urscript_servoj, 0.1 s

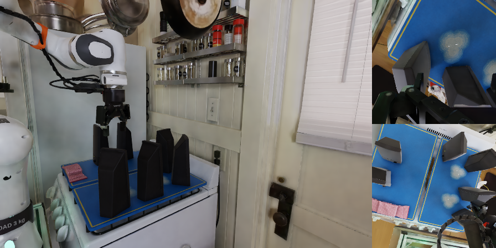R joints 19 -44 -10 -154 -8 109 72, 312 37 283, -1 -1 -100, 85 52 -1, 87. Camera 72 -646 444, 63 75 -17, 77 -64 3
servoj([0.3333, -0.7742, -0.1795, -2.6865, -0.1424, 1.8968, 1.2586])
rq_move(0)

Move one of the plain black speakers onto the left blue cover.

servoj([0.2539, -0.9659, -0.2970, -2.7870, -0.2519, 1.8269, 1.0329])
